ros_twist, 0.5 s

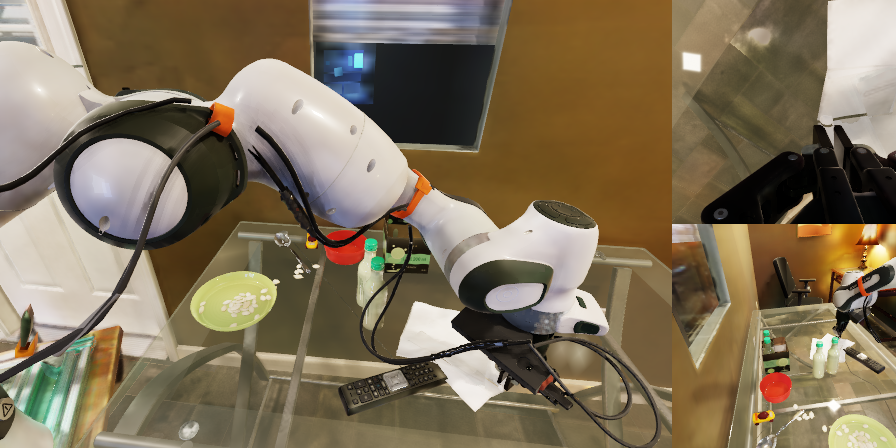R 764 -156 15, 8 1 -100, -16 99 0, 9. Camera 333 -388 546, 35 80 -50, 92 -39 1

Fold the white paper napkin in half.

twist: {linear: {x: -0.016, y: 0.047, z: 0.099}, angular: {x: -0.53, y: -0.18, z: 0.00}}
gripper: {position: 0.000}
